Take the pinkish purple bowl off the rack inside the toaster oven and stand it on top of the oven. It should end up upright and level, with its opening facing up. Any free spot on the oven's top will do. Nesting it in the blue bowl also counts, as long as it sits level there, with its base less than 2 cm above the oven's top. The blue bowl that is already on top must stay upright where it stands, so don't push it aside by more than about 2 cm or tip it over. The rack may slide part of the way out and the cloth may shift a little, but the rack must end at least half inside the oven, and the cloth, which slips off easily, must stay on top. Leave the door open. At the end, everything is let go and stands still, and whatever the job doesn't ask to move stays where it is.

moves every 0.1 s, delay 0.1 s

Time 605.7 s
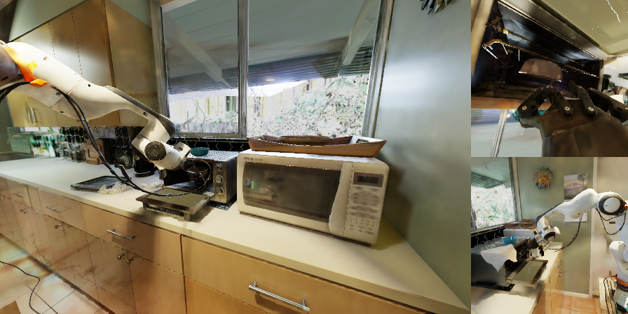C510 R434555464502543590402518494041e373473327

R504509513
R504507509
R504505506
R503504504
R503503503
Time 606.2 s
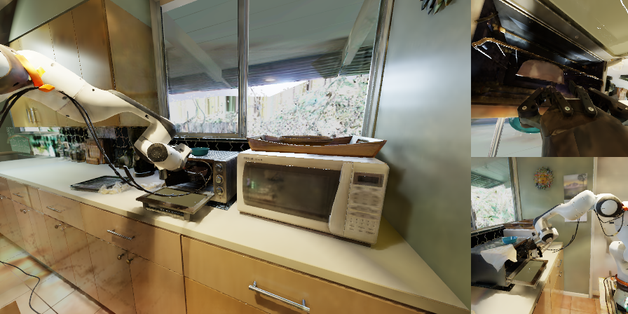C510 R434557467503543590402519494041e372474330

R503503502500501501460
R503503502500501501460
R502503502500501501462
R502502502500500501472
R500501501500500500481
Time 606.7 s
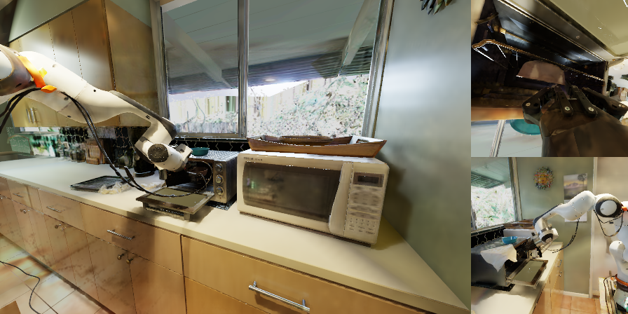C510 R435557467503543590402518495008e373475331

R500500501500500500490
R499500500500500500494
R499500500500500500494
R500500499500500500494
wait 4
R500495499
R500490499
R500490499
R500491499
